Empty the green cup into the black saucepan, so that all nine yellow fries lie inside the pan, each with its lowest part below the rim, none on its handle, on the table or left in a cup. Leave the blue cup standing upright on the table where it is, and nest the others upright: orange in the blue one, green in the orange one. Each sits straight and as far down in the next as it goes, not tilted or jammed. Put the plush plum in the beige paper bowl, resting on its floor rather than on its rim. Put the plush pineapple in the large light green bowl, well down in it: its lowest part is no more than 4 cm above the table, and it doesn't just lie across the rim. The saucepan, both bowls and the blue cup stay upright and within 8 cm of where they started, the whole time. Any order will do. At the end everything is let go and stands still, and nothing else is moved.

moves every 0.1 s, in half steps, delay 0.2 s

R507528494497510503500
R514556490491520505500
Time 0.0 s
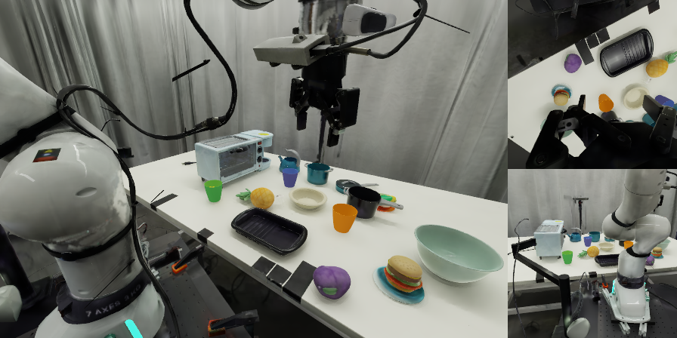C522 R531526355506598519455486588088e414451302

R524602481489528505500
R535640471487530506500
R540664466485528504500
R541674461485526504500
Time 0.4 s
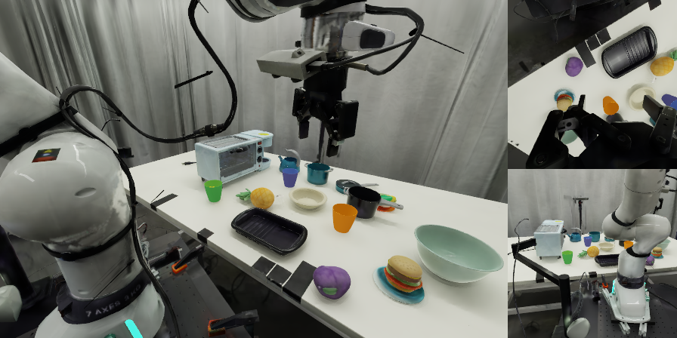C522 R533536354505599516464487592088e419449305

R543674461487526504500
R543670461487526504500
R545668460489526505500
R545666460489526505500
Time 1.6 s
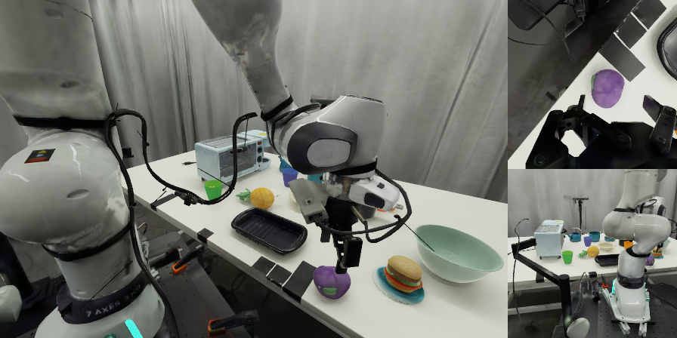C522 R545593343499600499496501600088e459449327

R506496500
R506496500
R504496499
R504498499
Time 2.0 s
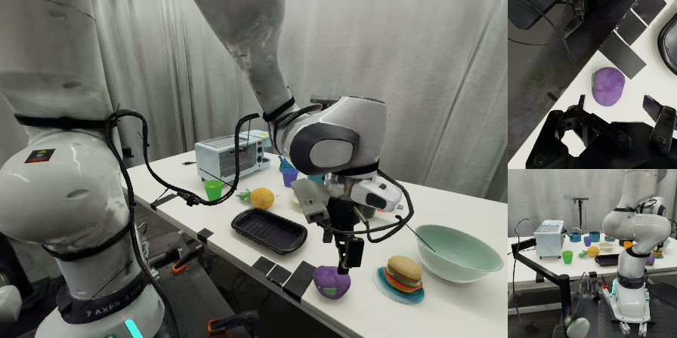C522 R546593343499600499497501600088e460450327

hold
hold
hold
hold
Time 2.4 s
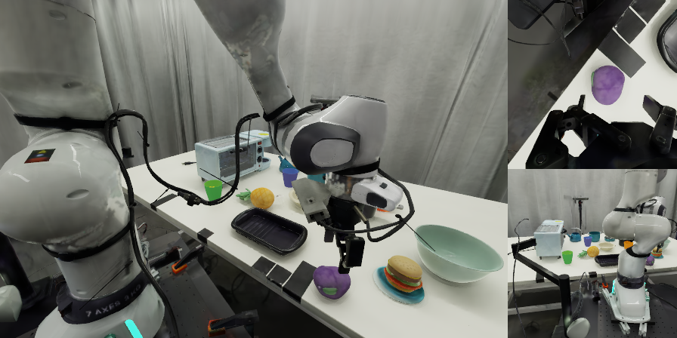C522 R546593343500600499498501600088e460450328

R500526500
R500552500
R498574501
R496586501
R495584504
R495576504501494502500
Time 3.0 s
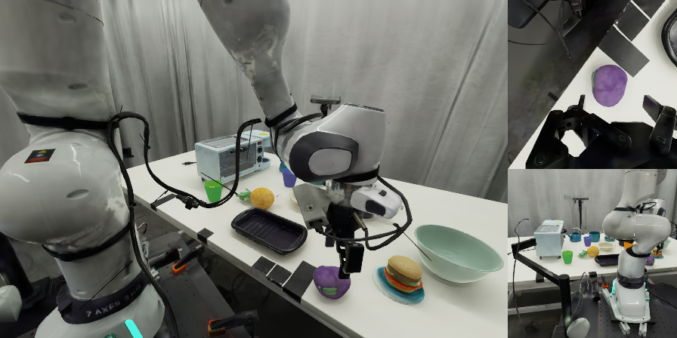C522 R547599343501600499501501600088e464452330

R497562503501494502500
R501550502501494502500
R503532503502494501500
R505518503502494501500
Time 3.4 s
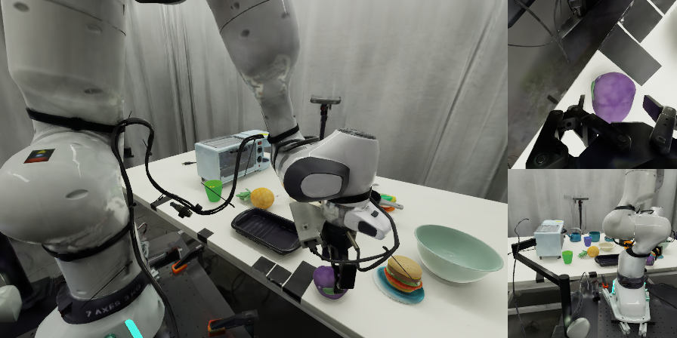C522 R546609343500600499501501600088e471455334

R503510503502494499500
R503504503502494499500
R501504504502492499460
R499504504502492501460
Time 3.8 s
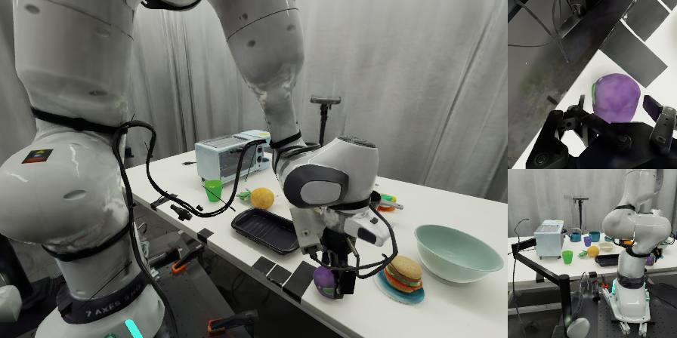C522 R546611343500600499501501600088e473457335

R499504502502494501460
R501504502501498502460
R500502500500498500460
R498504501500500500460
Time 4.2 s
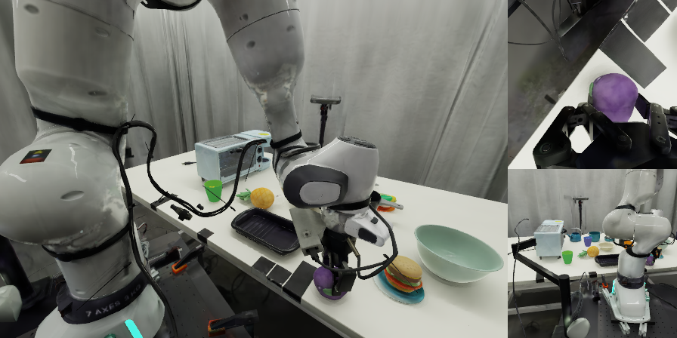C522 R546611343500600500498500600060e474457335

R498502501500500500460
R498502501500500500460
hold
hold
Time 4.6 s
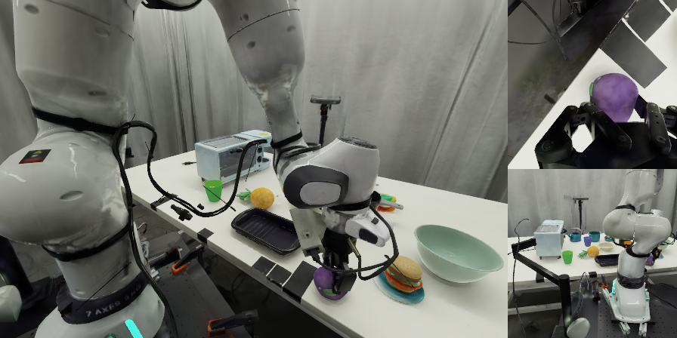C522 R546611343500600500498500600060e473456334

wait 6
R498476501
R498452501
R501420518500496500490
R500392537500494500490
R501380583500486500490
R501380620501480498490
R504396651501474496490
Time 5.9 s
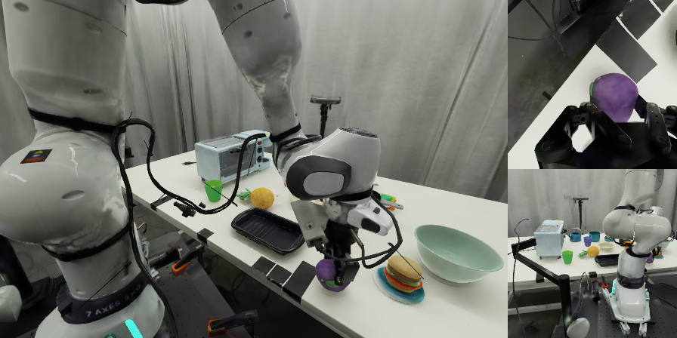C522 R548603348501600501493500600060e469454334

R504414665501470496490
R505434669499468496490
R510446666497468497490
R516458664496468495490
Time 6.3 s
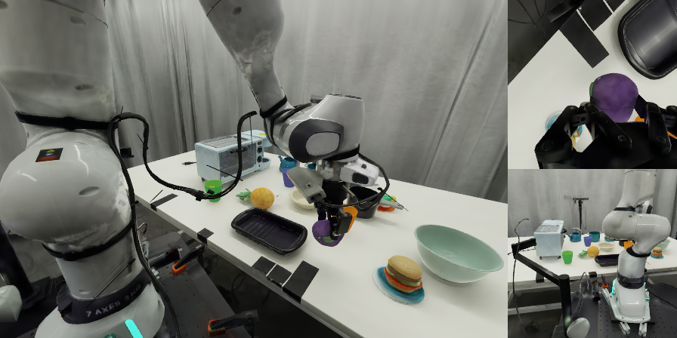C522 R549590374505600505477497597060e462452335

R523468666496468495490
R527480667495468495490
R528488669495468495490
R533496672495466495490
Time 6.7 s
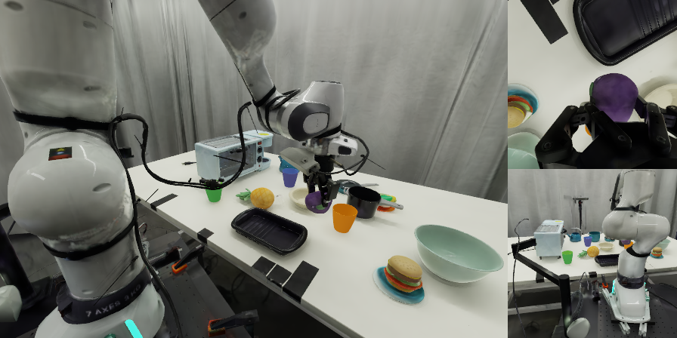C522 R550584400508599509459495591060e464454341

R533502674495466495490
R536518669494464493490
R537532666494464493490
R533564622492472494490
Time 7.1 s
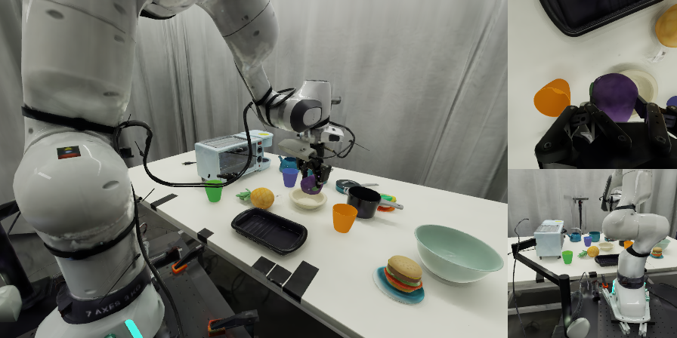C522 R552584427509599512444495583060e469460352

R531592579493482496490
R526602534491490498490
R526598511493494496490
R526578503495496495490
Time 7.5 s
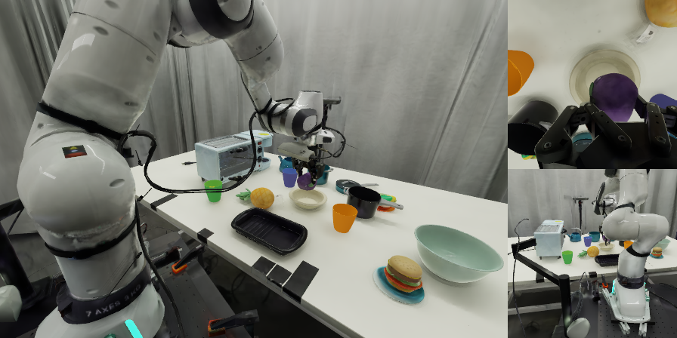C522 R553595443508599512436496576060e476470361

R523560502496496493490
R521542500496496493490
R518532499496496495490
R518518499496498495490
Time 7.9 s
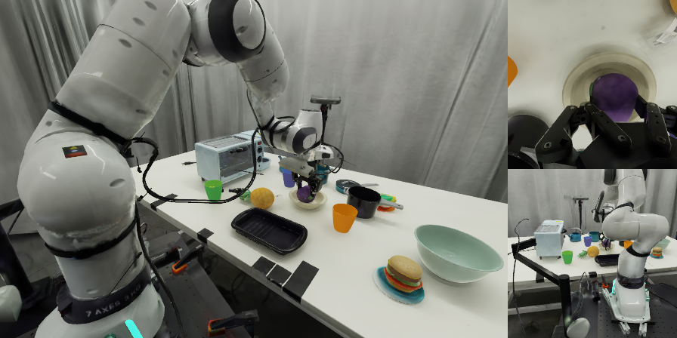C522 R554608444508599512435496576060e481477366

R518506499496498495490
R518496499496498495490
R516494498496498495490
R515494496496498495521
